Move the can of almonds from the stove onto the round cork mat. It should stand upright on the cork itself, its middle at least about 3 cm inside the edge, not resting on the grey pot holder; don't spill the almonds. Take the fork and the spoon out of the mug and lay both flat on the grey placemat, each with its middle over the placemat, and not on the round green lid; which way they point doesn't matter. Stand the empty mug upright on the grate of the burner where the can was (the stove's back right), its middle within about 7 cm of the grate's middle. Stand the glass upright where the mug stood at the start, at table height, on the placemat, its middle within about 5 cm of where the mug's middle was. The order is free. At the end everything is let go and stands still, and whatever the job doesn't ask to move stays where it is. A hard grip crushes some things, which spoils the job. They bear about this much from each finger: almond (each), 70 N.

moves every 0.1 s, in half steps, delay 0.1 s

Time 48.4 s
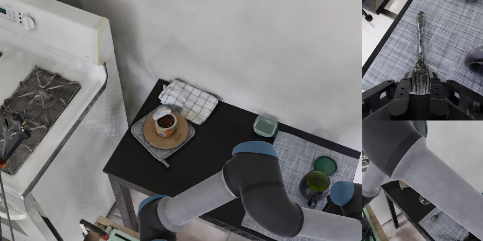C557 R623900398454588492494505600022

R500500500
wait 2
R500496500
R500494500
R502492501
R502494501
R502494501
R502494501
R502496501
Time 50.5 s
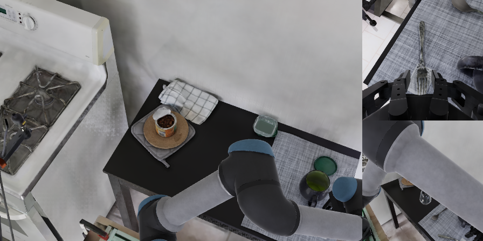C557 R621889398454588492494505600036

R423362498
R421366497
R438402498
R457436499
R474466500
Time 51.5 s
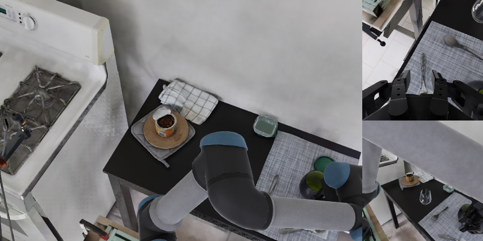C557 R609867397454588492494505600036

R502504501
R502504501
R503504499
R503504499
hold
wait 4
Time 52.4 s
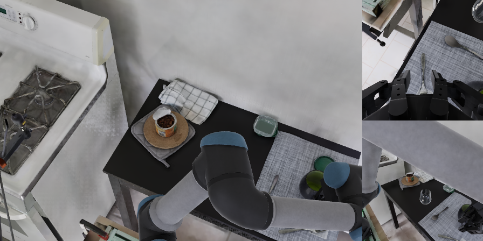C557 R609868397454588492494505600036

R504500510502498496500
R517506542508496486500
R531510587518490473500
R542512637528484460500
R549508681537478448500
R548496711545472441500
R540484719547470440500
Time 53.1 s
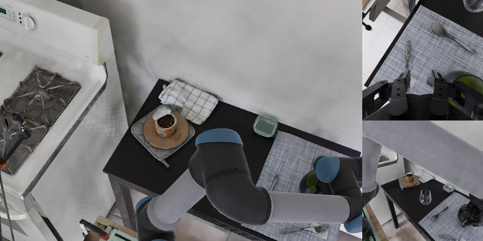C557 R615870414470596501487495599036

R527474703545470445500
R516472663536476456500
R505476611523482471500
R500482567514490482500
R498488536508494491500
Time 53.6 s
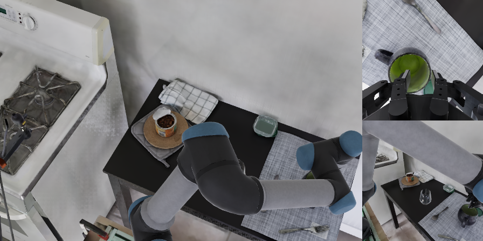C557 R619868438491598516473482594036

R497490518504498495500
R496492509
R496494505
R497494503
R497496501
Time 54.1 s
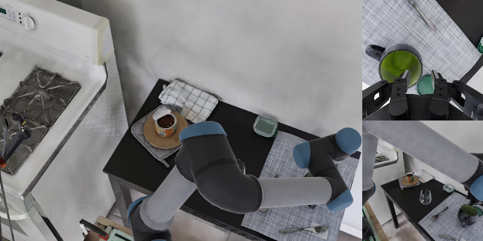C557 R619867442494598519471480594036

hold
hold
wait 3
R500530504
R500584515
R496612520
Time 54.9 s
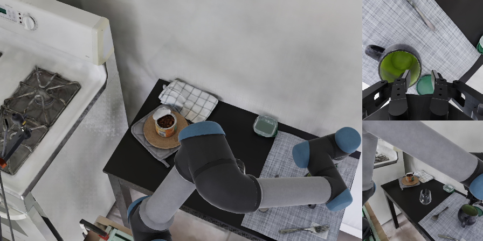C557 R619867442494598519471480594036

R497600518
R496574514
R497546507
R498526504
R499516502
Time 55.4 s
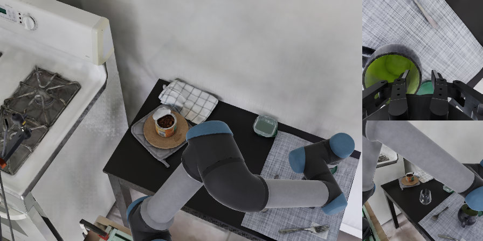C557 R618879444494598519471480594036

R500510500
R500504500
hold
hold
hold
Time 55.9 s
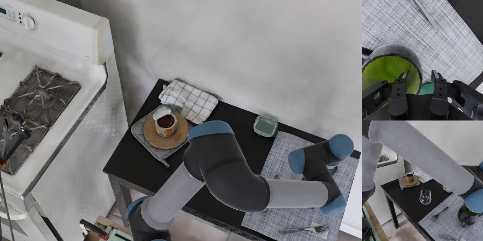C557 R618881444494598519471480594036

hold
hold
hold
hold
R502496501
R502496501
R502496501
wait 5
R500500500500500500464
R500500500500500500464
R500500500500500500464
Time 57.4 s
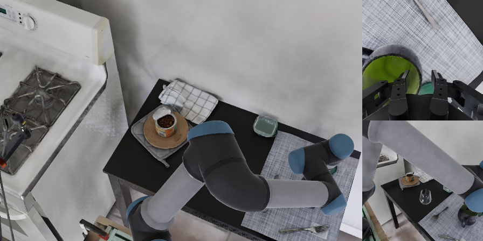C557 R618880444494598519471480594036

hold
R500498500500500500476
R500498500500500500490
R500484500500500500494
R500468500500500500494
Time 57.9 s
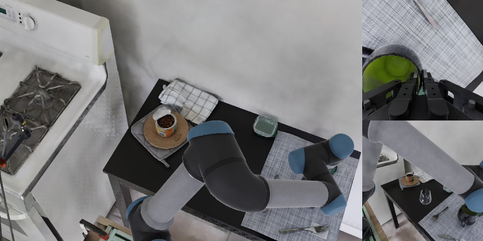C557 R618880444494598519471480594006

R500446500500500500494
R500428500
R500438500
R500454500
R500472500
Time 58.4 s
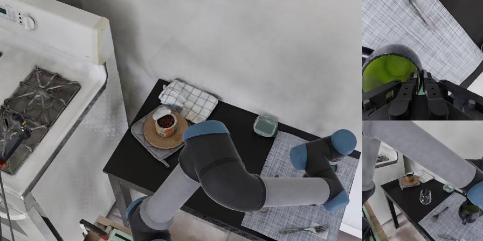C557 R618872444494598519471480594006

R500486500
R500494500
hold
hold
R500504500
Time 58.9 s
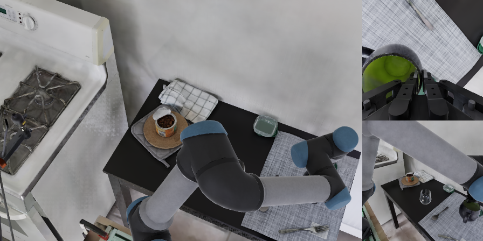C557 R618870444494598519471480594006

R500504500
R500504500
R500504500
R500504500
R498504499
R498506499
R498506499
R498504499
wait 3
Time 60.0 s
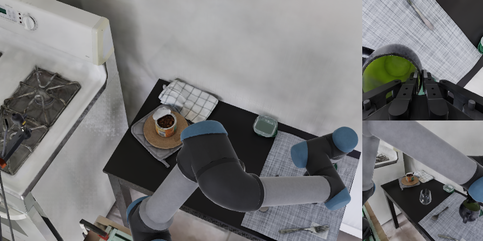C557 R618870444494598519471480594006

hold
R494496508500498500494
R474488537500494500494
R441472577500486500494
R398452628500478500494
R350430675500468500494
R369436651500474500494
R328422677501468498494
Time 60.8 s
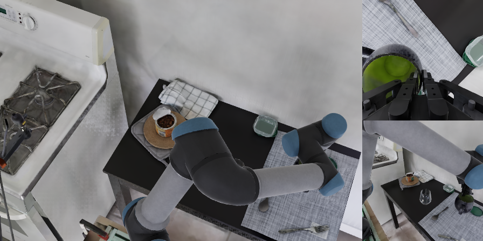C557 R607867457492598518463480591006

R279406695501462498494
R313420660501468498494
R257404675501460498494
R312424627501470498494
R249408642501462498494
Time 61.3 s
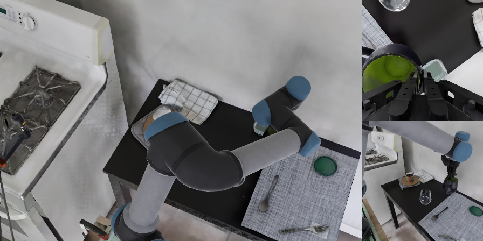C557 R575855486488598516446480582006

R304426604501472498494
R232406615501462498494
R291424583501470498494
R218404587501462498494
R278422563501470498494
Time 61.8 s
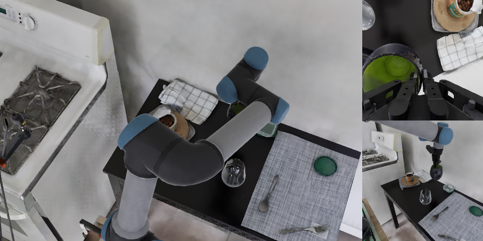C557 R544846501486598513434481573006

R209404557503462499494
R274424537503470499494
R209406525503462499494
R275424514503470499494
R217408496503462499494
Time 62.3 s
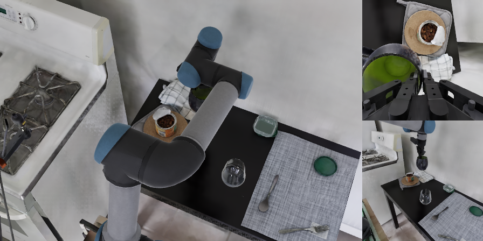C557 R502834509484598510421481558006

R283428489503472499494
R235414469503464499494
R300432470503474499494
R262420447502468501494
R241412425502464501494
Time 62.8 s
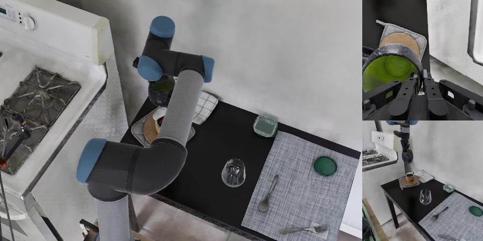C557 R469824507483598508413481546006

R291426435502470501494
R286424420502470501494
R304428415502472501494
R323434415502474501494
R359444427503478499494
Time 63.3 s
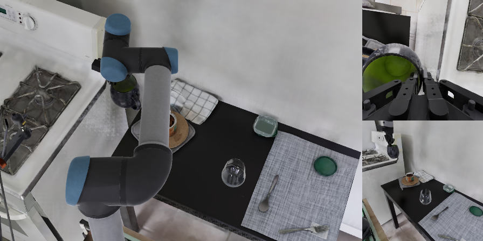C557 R434814495481598505407481530006

R405460447503486499494
R444472468503492499494
R471480481
R486484492
R493486495
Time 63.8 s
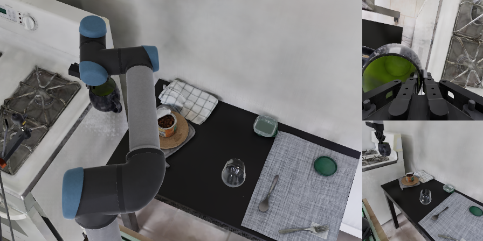C557 R422810489481598504405481524006

R496488498
R498488499
R500492500
R502494501
hold
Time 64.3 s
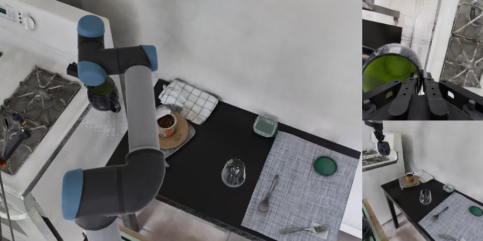C557 R422809489481598505405481524006

hold
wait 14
R491502505500498500494
R470500524500494500494
R437500552500488500494
R396502582500480500494
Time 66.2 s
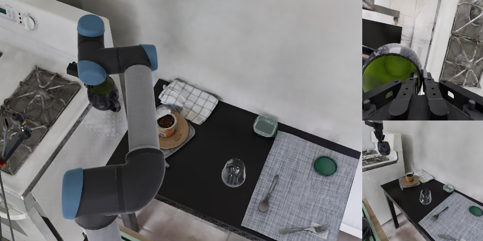C557 R420809490481598504405481523006

R353510605500474500494
R312524620500468500494
R279540622500464500494
R320536593500470500494
R303552580500470500494
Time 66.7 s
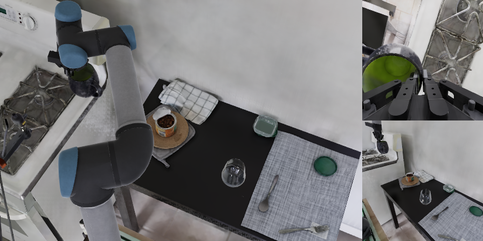C557 R396812507481598501402481509006

R294564565499468502494
R282578553499468502494
R282586538501468503494
R306582522502472501494
R350566510502478501494
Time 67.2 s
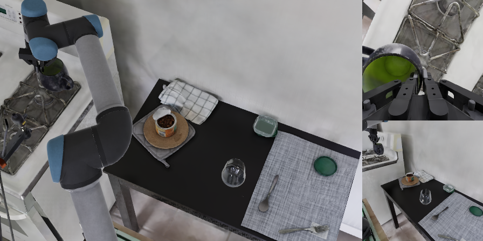C557 R366823516481598498402481493007

R399544503500486500494
R439526500500492500494
R468512499
R483504499
R492500499
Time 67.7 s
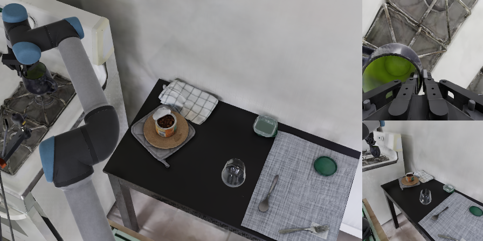C557 R354829517481598497403481488007

R494498498
R496496498
hold
hold
hold
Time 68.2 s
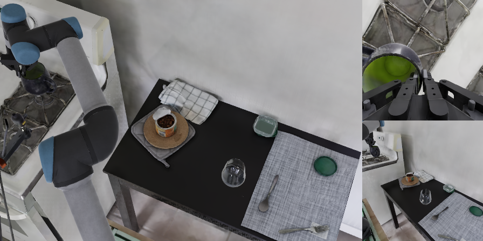C557 R353829516481598497403481487007

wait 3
R502502501
R502504501
R502506501
R502508501
R502508501
R502508501
R502506501
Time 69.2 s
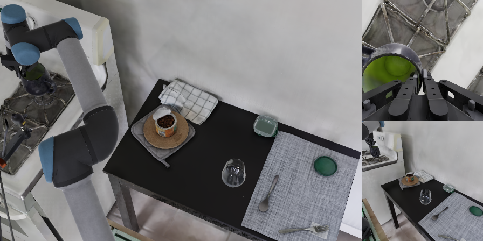C557 R353830516481598497403481487007

R502504501
R500500500
hold
hold
hold
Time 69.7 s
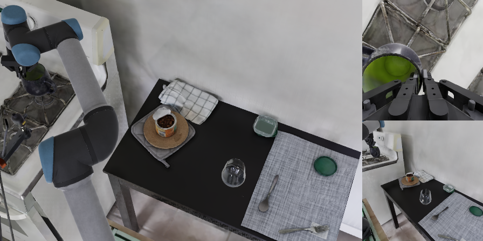C557 R353830516481598497403481487007

R500500500500500500540
R500498500500500500540
R500498500500500500540
R500498500500500500540
R506468500500500500540
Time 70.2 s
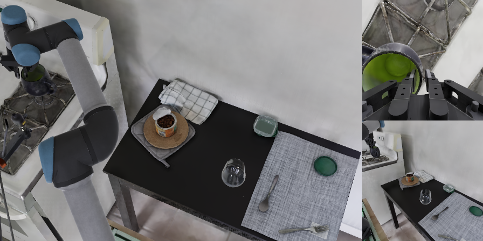C557 R353830516481598497403481487031

R515438500500500500540
R539404490500500500540
R563380479500500500539
R586368465500500500530
R602358454500500500518
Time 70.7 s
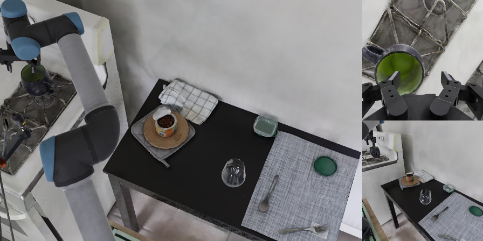C557 R358819515481598497403481487081

R584388461
R588388457
R593388455
R599382451
R604378449
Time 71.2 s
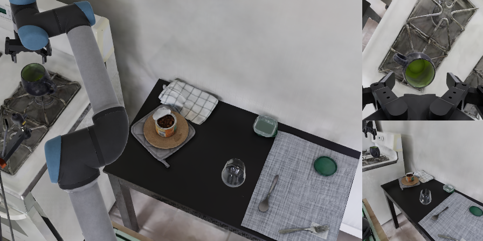C557 R372801508481598497403481487085

R580406460
R556436471
R531462483
R517482492
R509490495
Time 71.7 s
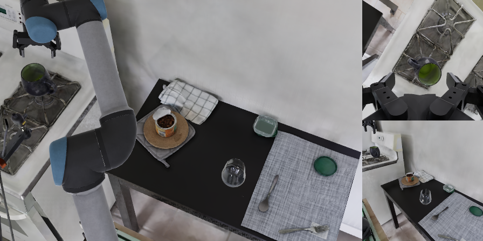C557 R381790504481598497403481487085

R505494498
R503496499
hold
hold
hold
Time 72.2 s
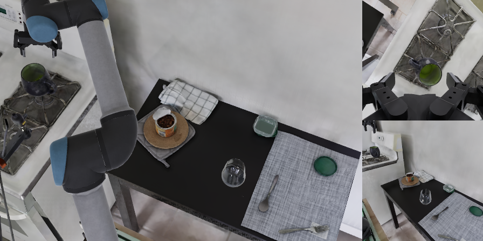C557 R382789503481598497403481487085

hold
R506502507
R531510520500504500500
R568524540501510498500
R618540561502518496500
R671556579502526496500
R726574591500534494500
R689562571500528494500
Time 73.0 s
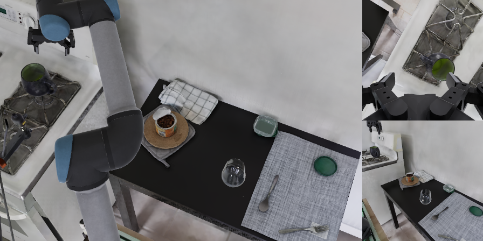C557 R397794511482598499402482495085

R728576568500534494500
R766592558500540494500
R719576542500532494500
R765594530499538493500
R698572514500528494500
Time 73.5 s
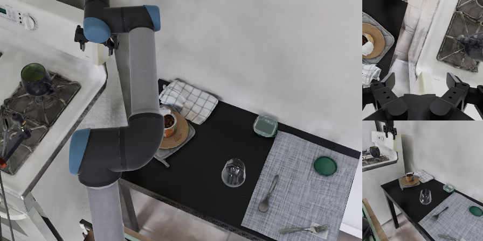C557 R432805521485599502402485513085

R748592498499536493500
R690572493498528495500
R745594471499536493500
R688574471498528495500
R739598443499538493500
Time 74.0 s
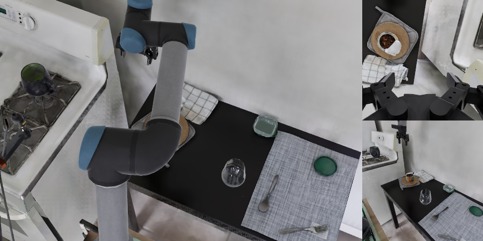C557 R466817520488599504405488529085

R684576450498530495500
R729600416499538493500
R675578431498528495500
R712602394496536494500
R735620356494544493500
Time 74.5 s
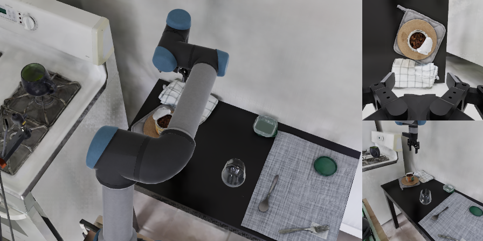C557 R496830511492600504411491545085

R692600375496536494500
R700614341496542494500
R641586377498530495500
R647598347496536494500
R645608322493540495500
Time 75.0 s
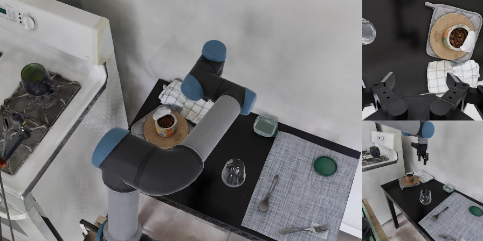C557 R525845491496600504422494562085

R612588352495532496500
R607594335495534496500
R594594329495534496500
R583594324495534496500
R567588331495534496500
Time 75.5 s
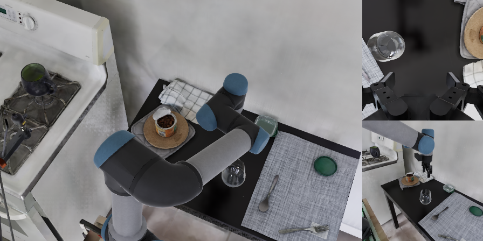C557 R542859466498600502434497575085

R549576353494528498500
R531556390496522498500
R518538427496514498500
R510524456498508499500
R503514477
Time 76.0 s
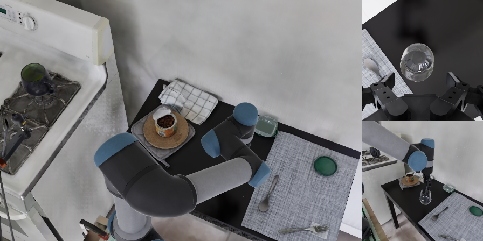C557 R549867449500600500444499583085

R501508487
R500506494
R500504496
R499504497
hold
